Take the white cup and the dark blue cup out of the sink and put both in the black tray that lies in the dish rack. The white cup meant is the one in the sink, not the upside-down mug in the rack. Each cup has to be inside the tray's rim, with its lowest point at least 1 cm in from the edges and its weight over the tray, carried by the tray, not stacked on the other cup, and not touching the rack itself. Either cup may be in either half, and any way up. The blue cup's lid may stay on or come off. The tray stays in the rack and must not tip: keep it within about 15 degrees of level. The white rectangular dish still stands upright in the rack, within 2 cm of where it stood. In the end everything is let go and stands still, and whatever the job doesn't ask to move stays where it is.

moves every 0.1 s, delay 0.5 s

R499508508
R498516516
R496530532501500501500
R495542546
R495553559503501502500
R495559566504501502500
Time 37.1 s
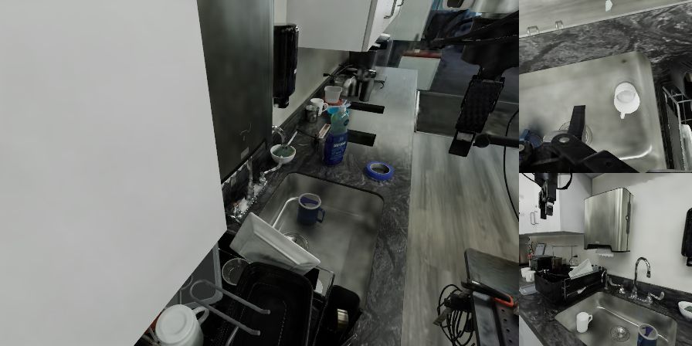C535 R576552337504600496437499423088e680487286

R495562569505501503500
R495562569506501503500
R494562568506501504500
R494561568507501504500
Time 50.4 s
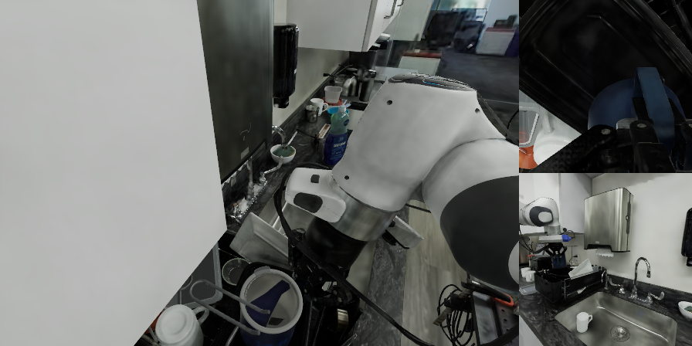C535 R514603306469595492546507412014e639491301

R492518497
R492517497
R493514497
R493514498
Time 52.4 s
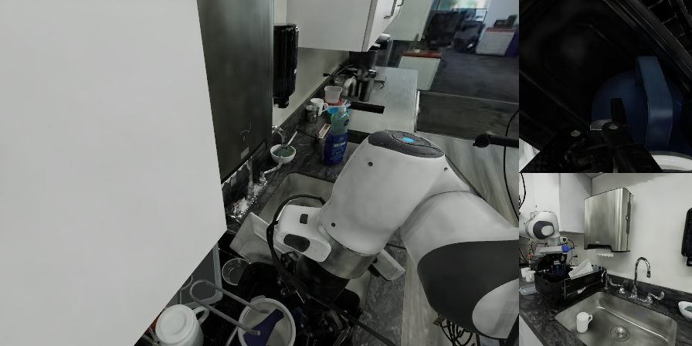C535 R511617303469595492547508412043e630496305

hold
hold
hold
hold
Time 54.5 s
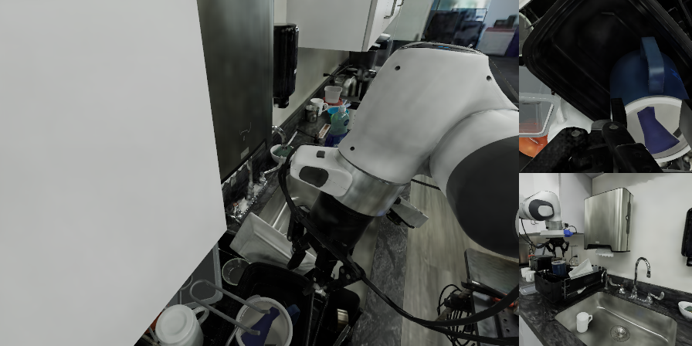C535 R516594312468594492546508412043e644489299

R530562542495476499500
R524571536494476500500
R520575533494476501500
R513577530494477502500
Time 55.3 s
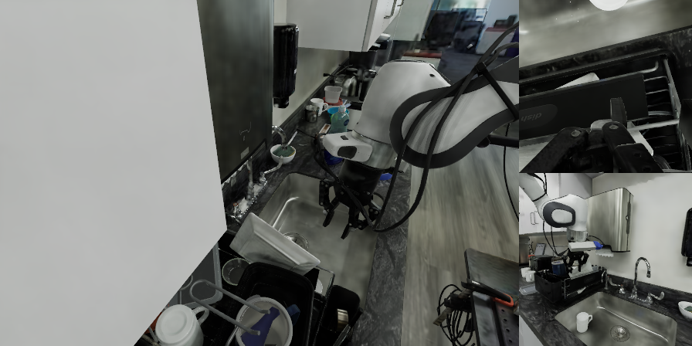C535 R541614349478596482573504432043e643491309

R494586505495483505500
R490578497496488504500
R488569492497492503500
R487553489498495503500
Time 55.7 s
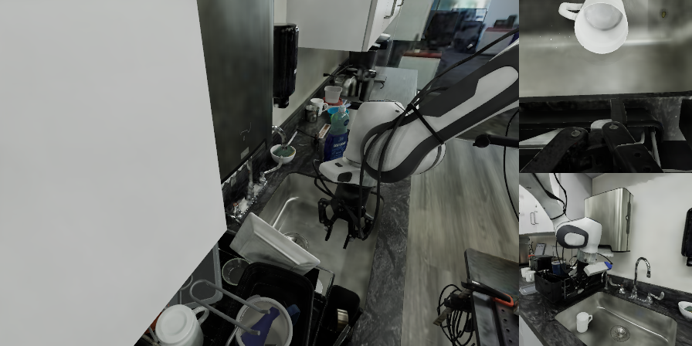C535 R547636358483595474587502451043e634499324

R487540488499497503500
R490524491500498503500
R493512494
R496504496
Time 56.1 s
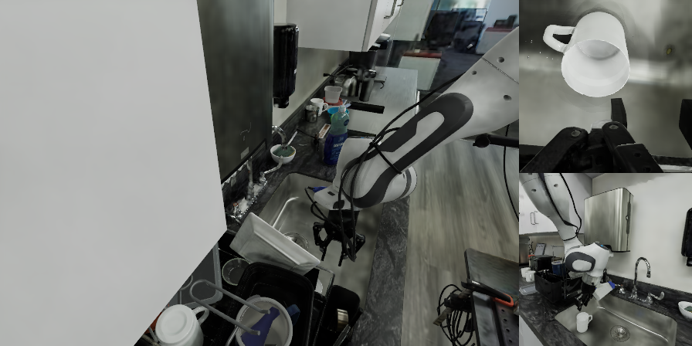C535 R548660361485593467593502464043e624513337

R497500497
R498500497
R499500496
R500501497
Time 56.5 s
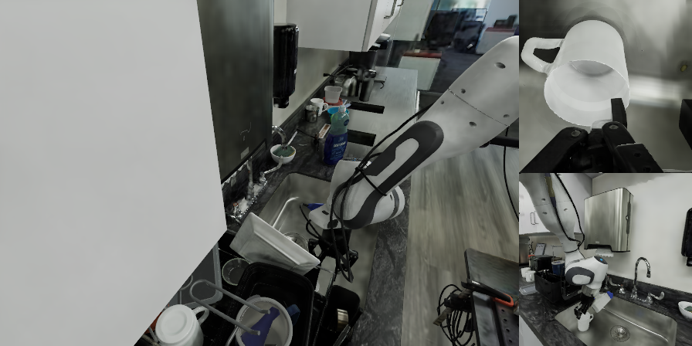C535 R545672358485593466594503466043e619521342

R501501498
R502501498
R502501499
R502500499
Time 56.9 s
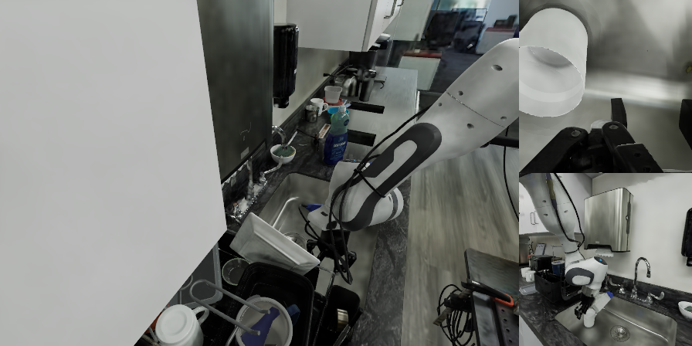C535 R544672358484593467594504467043e619522342

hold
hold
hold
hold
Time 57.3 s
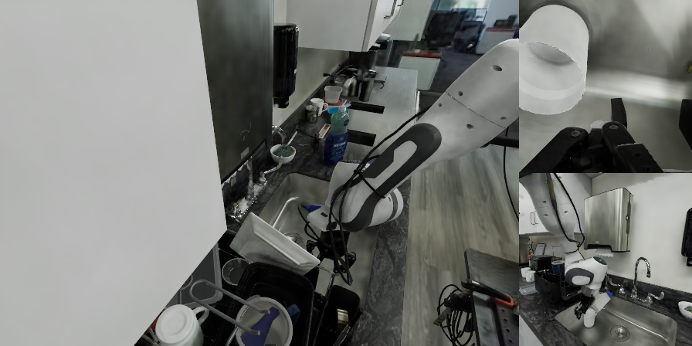C535 R544673358484593467595505468043e619522342

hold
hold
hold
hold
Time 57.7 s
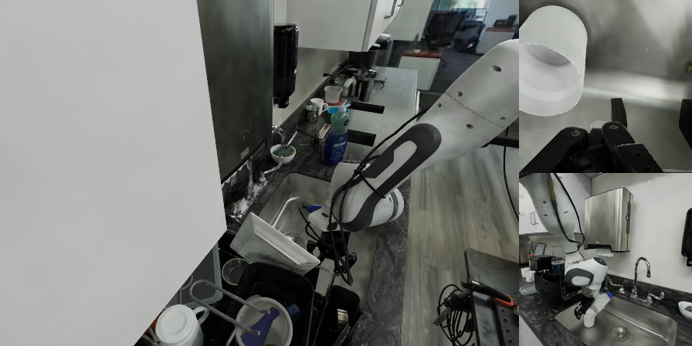C535 R544673358484593466594505467043e619522343

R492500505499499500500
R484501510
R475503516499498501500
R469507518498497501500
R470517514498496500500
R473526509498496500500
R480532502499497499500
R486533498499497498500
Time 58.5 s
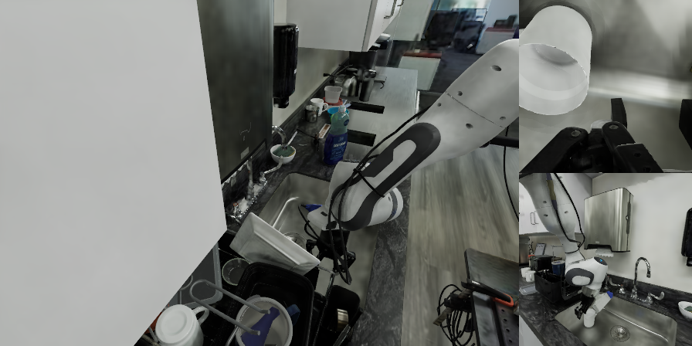C535 R543672359483593466594506467043e619523343

R491527498500497498500
R493522500501497498500
R493519502501498498500
R494517503502498498500
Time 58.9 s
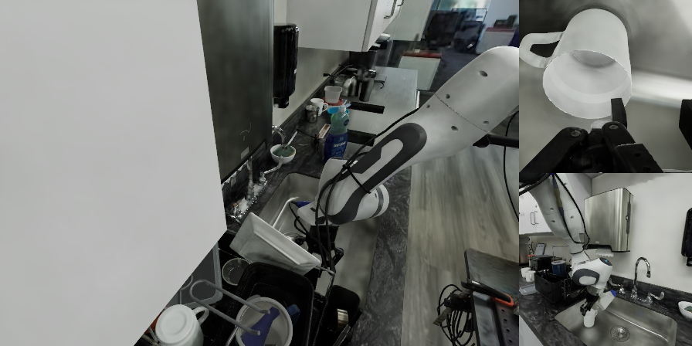C535 R535674362480592465594508468043e617528345

R495514504502498498500
R495515503502498498500
R496515502502498498500
R496515503502498498500
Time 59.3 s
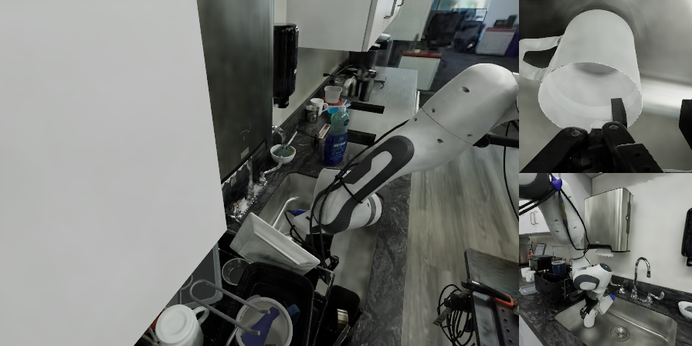C535 R533680360481591463595507468043e614533346

R496514503502498498500
R496514503502498498500
R497512504502499498460
R497510504502499498460
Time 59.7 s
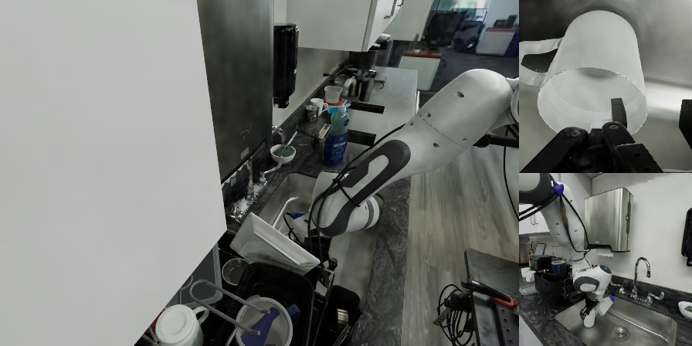C535 R532682359481591463595507468043e613535347

R497509505502499498460
R497508505502499498470
R497508505502499498479
R498508504502498498488
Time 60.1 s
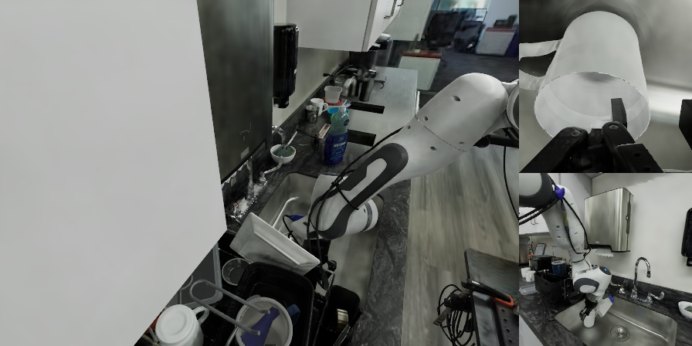C535 R532684358481591462595507469041e613537347

R499508503502499498495
R500507502501500498495
R501507501501500498495
R502507500
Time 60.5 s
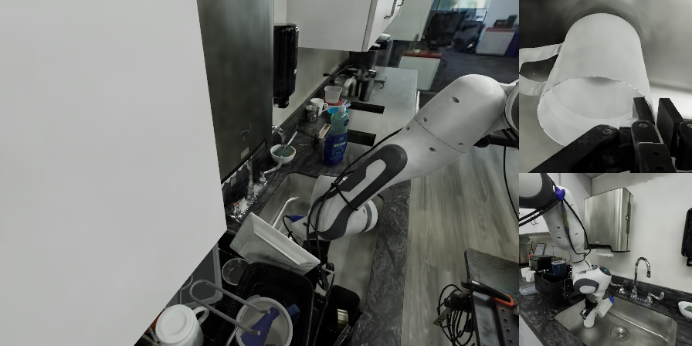C535 R532685359481591463595507469009e612537347

R502507500
R503507500
R503507500
R503507500
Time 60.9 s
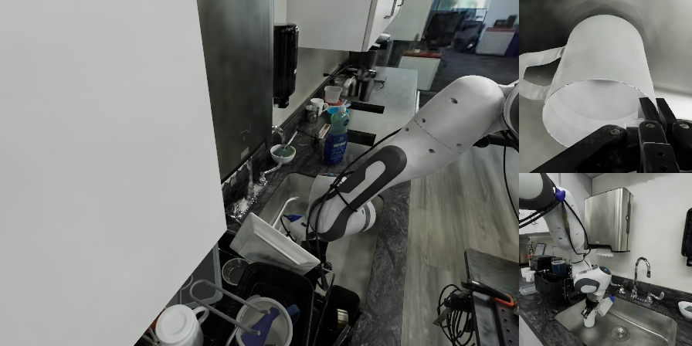C535 R531685359482592464595507470005e612538347

R503507500
R503507500
R503507500
R503507500
R503507500
R503507500
R503507500
R503507500
R503507500
R503507500
R503507500
R503507500
R503497500
R503486500
R503467500
R504447499
R506424498
R509407495
R515398491499501499495
R521396487
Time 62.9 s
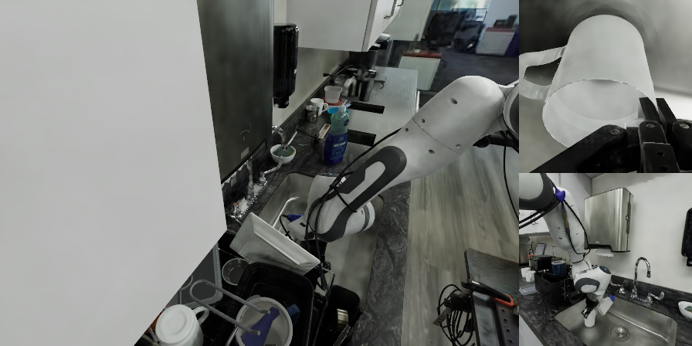C535 R530684360482592465595507470005e612537346

R528399484499502499495
R532402483500502500495
R536405481
R537407479500503500495
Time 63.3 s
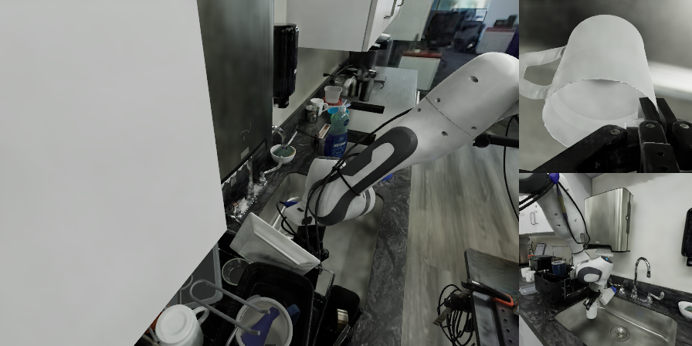C535 R527669362481592465595508470005e615528343

R539408476499503501495
R540410475499504501495
R542411474499504501495
R543412474500504501495
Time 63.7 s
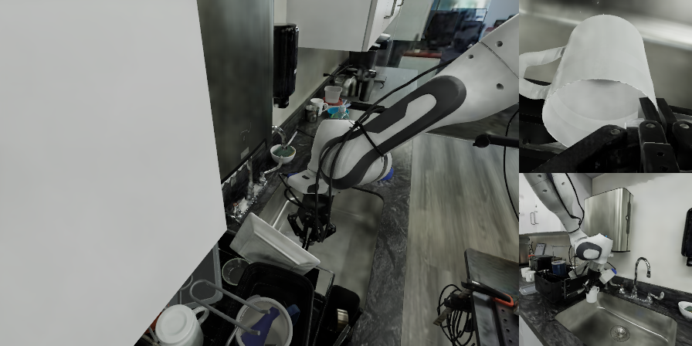C535 R529642361481592467595509469005e624511335

R540414470500503501495
R536415466500503502495
R522424454500503502495
R509433444500504502495
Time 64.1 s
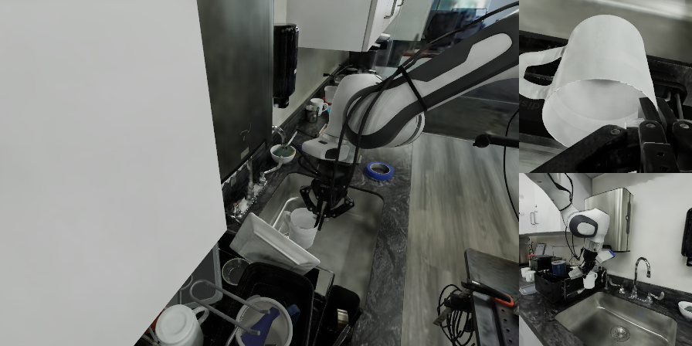C535 R535617359479593468594510468005e636498323

R490459433500504502495
R474481427499503502495
R465504429
R458518436499502501495
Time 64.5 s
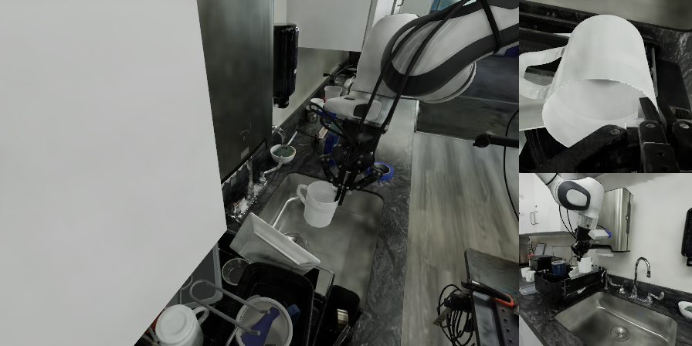C535 R541592353478593470593512466005e647489308

R460524448498503501495
R462525458498502501495
R470520471
R475514479
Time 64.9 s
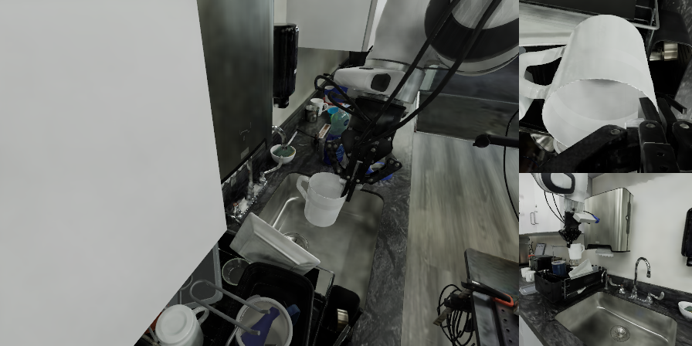C535 R536578336476593472593514465005e653487298

R483507489
R491502495
R496499499
R499498501
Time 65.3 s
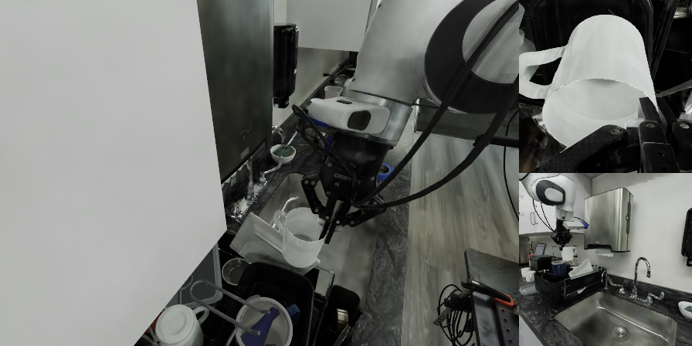C535 R524584319475593472592514464005e649488298

R500498501
R501498500
R502499500
R502499500
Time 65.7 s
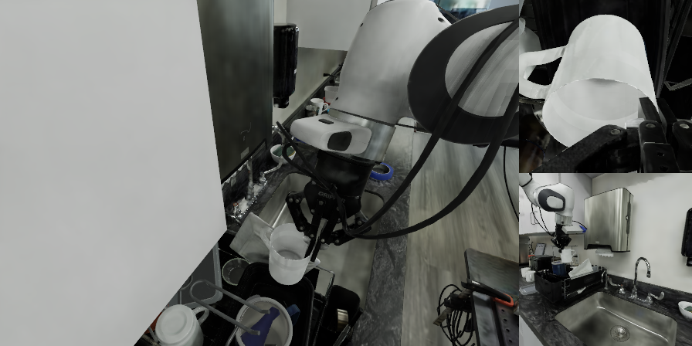C535 R519587315475592471592514463005e644489301

R502499501
R502499501
R502499501
R502499500
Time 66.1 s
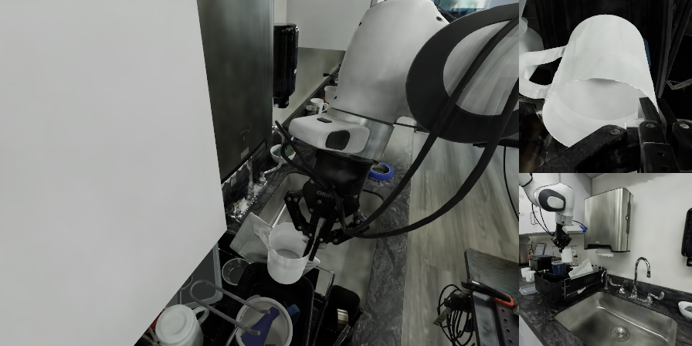C535 R518587315474592471592514463005e644489302

R502499500
R502499500
R500508498
R497517496
